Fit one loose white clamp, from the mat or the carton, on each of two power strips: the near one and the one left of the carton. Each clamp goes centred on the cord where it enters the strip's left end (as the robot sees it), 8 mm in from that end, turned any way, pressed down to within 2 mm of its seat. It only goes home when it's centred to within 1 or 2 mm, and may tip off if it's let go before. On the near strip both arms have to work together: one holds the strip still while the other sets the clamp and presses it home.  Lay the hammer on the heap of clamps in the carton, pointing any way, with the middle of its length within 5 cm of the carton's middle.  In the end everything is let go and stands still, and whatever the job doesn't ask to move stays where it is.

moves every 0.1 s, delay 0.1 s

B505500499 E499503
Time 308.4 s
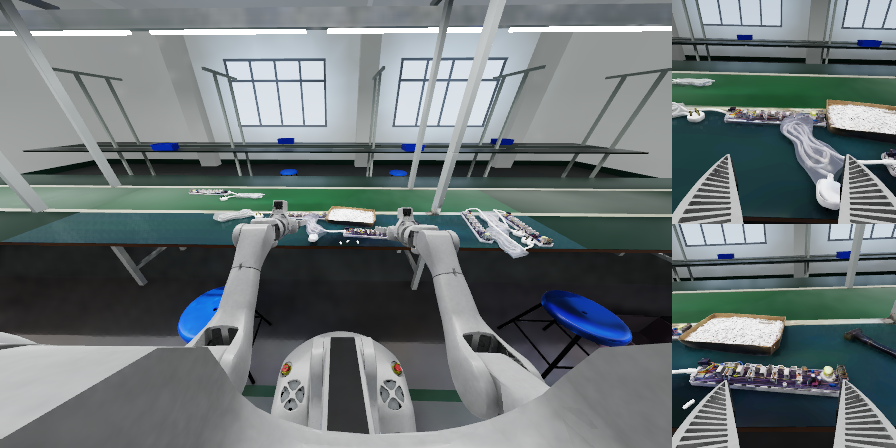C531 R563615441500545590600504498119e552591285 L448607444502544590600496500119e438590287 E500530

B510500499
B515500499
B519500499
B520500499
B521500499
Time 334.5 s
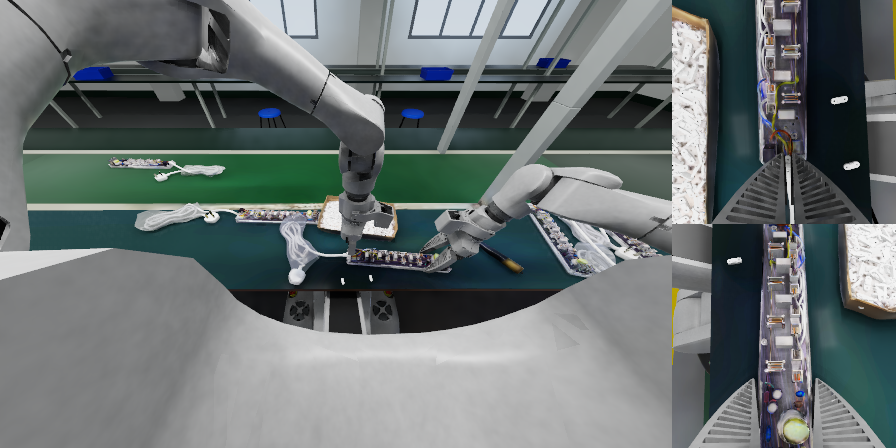C548 R573641335465594505512499599062e630554251 L513635340497600501492501400006e459491322 E500548

L500502499
L500502499
L500503500
L500503500
L500502500
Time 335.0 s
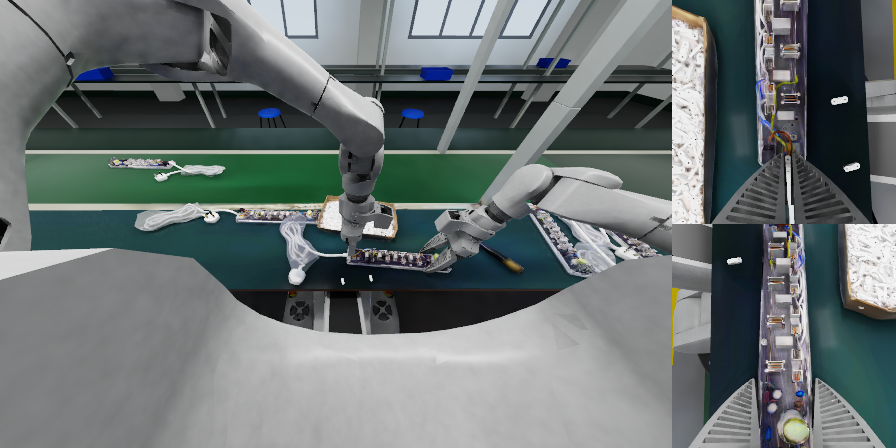C548 R573641335465594505512499599062e630554251 L513636340497600500492500400006e459491322 E500548

L501502501
L501503501
L500503501
L500502501
L500502501
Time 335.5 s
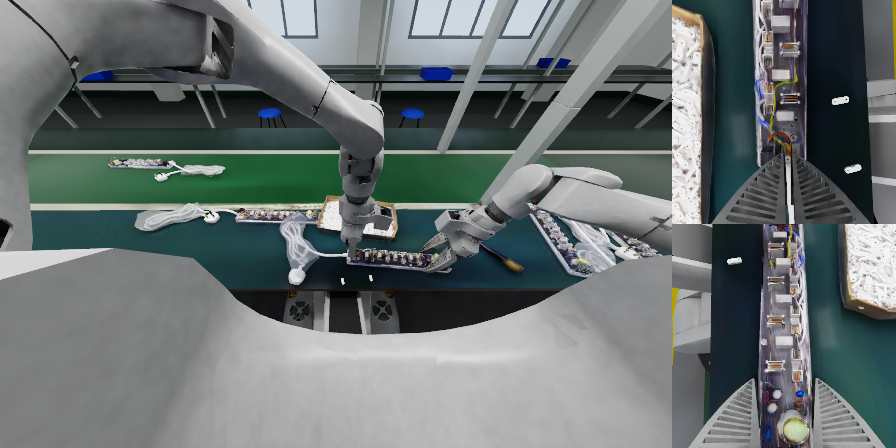C548 R573641335465594505512499599062e630554251 L513637340497600500492500400006e459492322 E500548

L500503501
L500500500
hold
L500499500
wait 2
R500500500500500500520 L500496499500500500514
R500500500500500500520 L500494499500500500505
R500492500500500500514 L499485499
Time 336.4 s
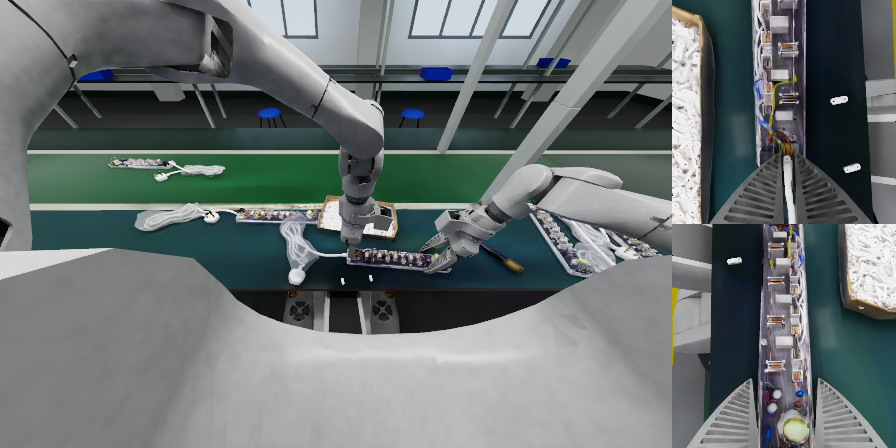C548 R573641335465594505512499599079e630553252 L513636340497600501491500400014e458491322 E500548

R500485500 L498478498
R501471498 L493475489500491501500
R504460498 L489476480500482501500
R518469507498507500500 L486486479500476501500
R530481517498515500500 L487494479500472500500e491487495
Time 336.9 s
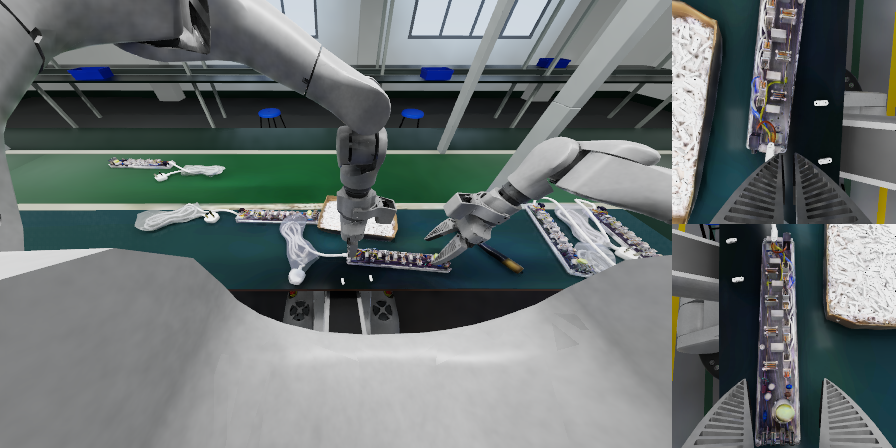C548 R577626338465594506515499599080e631550253 L510626332497600499514499401011e454485320 E500548

R539490526499520500500 L489498480501471500500e492485494
R541495530500521501500 L492497482502471500500
R543498532500522501500 L491498480502471500500
R543500531500523501500 L491499479502471499500
R544497533501522500500 L491501479501471499500
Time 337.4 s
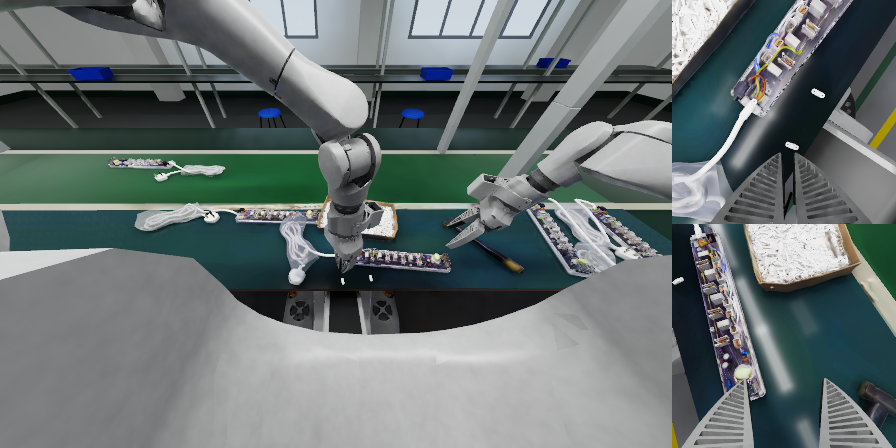C548 R598624352470594518550500587080e630550256 L503626319497600498563500423011e449481319 E500548

R543497532500522500500e500495516 L491504478500471500500
R541497533501522500500 L493510481501472500500
R542496536502521499500 L494516484501472500500
R528507526501517500500 L496518489500477499500
R517512521502514501500 L498517494500481499500
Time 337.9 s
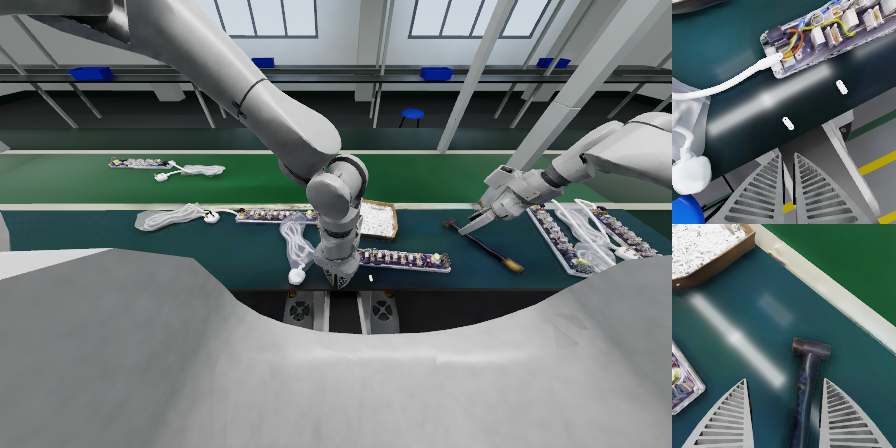C548 R617627366478594526577500564080e629551263 L499632310499600499592501462011e444483320 E500548

R509515509501510501500 L499511496499487500500
R503513502500506500500 L499507497499492500500
R501507500 L500504499500497500500
R500504499
R501502499 Le497504502
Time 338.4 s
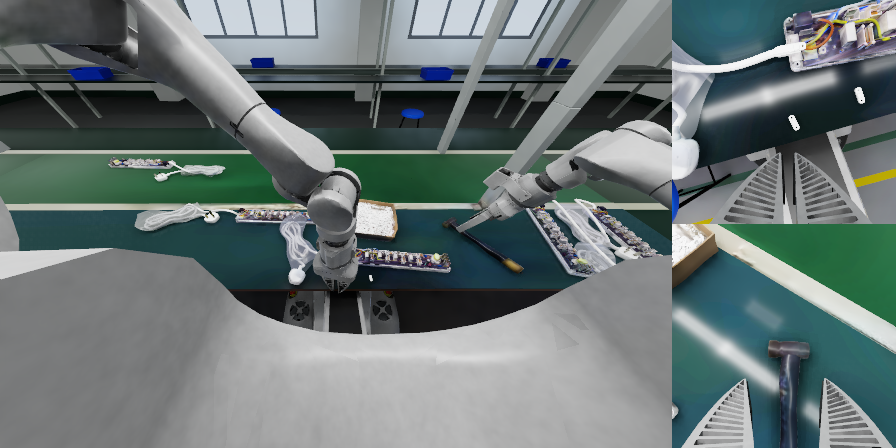C548 R619631369480594529583500556080e627555265 L498636309499600498597500474011e442488322 E500548

R502502499 Le497504501
R502502499
R501502499
hold
hold
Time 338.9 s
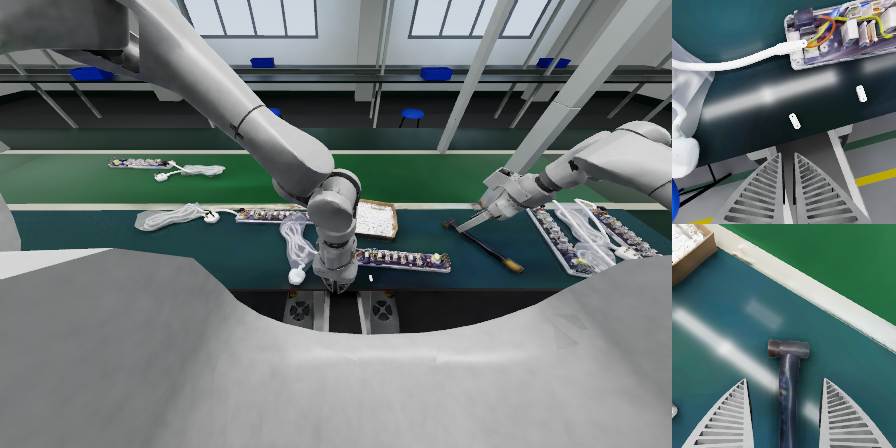C548 R619631369481594529583500556080e627555265 L498636309499600498597500474011e442489322 E500548

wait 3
L502500503500496500510
L503500506500493500510
L506500513500488500505
L509500518500484500500
L508503515499483500500
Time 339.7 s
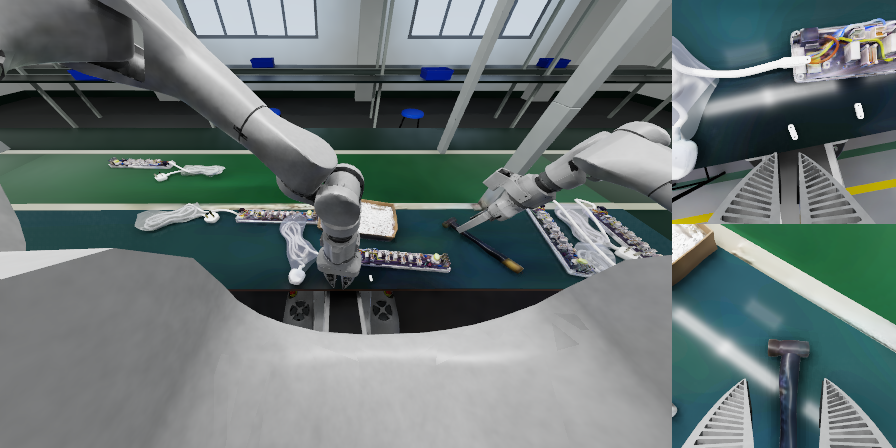C548 R619632369481594529583500556080e627555265 L501635314499600499599500489019e439493323 E500548

L506504510498485500500
L503503506498490500500
L501503503499494500500
L500502502500497501500
hold
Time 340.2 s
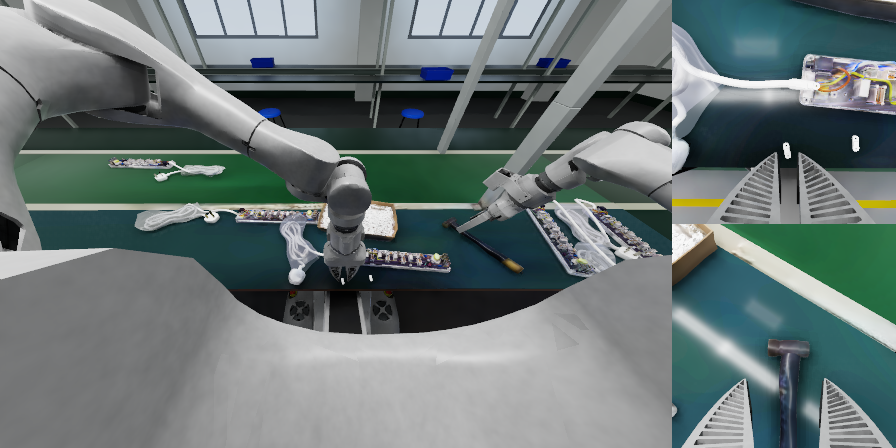C548 R620632369481594529583500556080e627555265 L503636318500600498600500504019e434502324 E500548

hold
hold
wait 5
R502503499500501500472 L500503501
R504506498500501500472 L499506502500499500500
R503505499500501501488 L499505501
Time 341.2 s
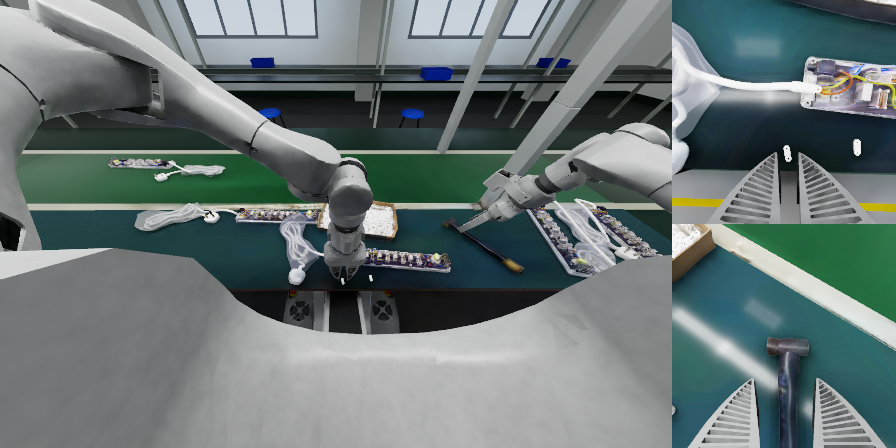C548 R621633368481594529584500555049e627556264 L502637318499600498600501505019e435503325 E500548

R502506500 L502505501500498499500
R501506501 L502506502
R501507501501501500500 L502507501500498499500
R500508501 L502506501
R498509500500501500500 L502506500500498500500
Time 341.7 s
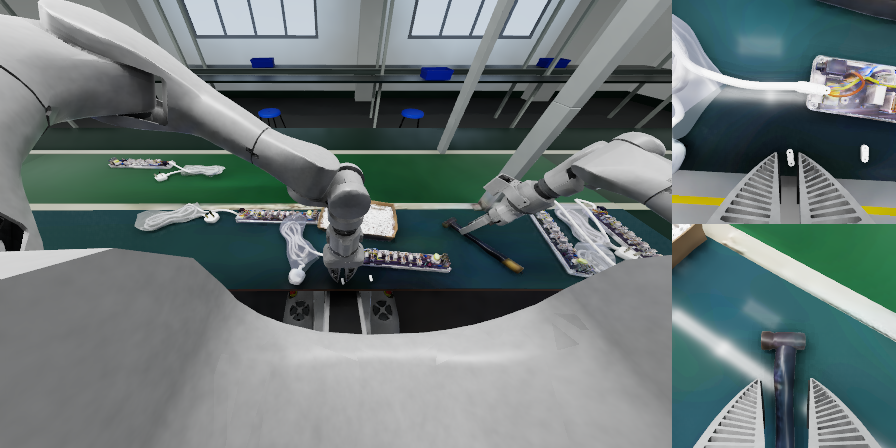C548 R622637368481594530585500553051e626558263 L502640318499600498600501508019e435505325 E500548

R498508501 L503505500
R498509500500501500500 L502505499500498499500
R499507502e495510501 L502505499
R499504501 L502503500
R496501500 L502502500
